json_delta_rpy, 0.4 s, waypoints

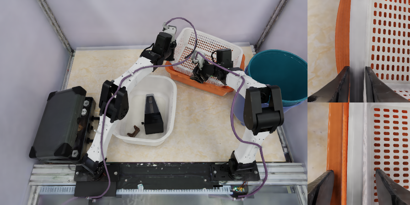R 462 -153 131, 47 74 -48, 88 -42 21, 42. L 568 -44 166, 79 -36 -50, -36 -93 10, 15. Camera -164 14 968, 48 3 -88, 0 -100 -4

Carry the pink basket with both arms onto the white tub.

{"right": {"position": {"x": 0.6, "y": -1.1, "z": 1.0}, "rotation": {"roll": 0.5, "pitch": -0.2, "yaw": 0.5}, "grip": 0.49}, "left": {"grip": 0.00}}
